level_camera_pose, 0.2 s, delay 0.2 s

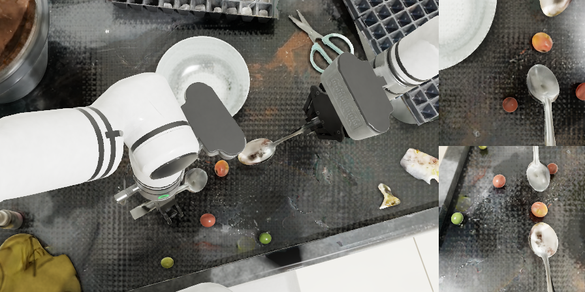R 154 782 192, -39 91 -15, -44 -5 89, 10. L -73 791 79, -9 99 -8, 55 -2 -83, 13. Camera 873, 2 98 20, 100 -2 0
R538696298461591485456495589010 L482698270491599492555498417013

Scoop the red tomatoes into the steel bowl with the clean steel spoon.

R537701297459590487453491588000 L483702271490599495554501416000
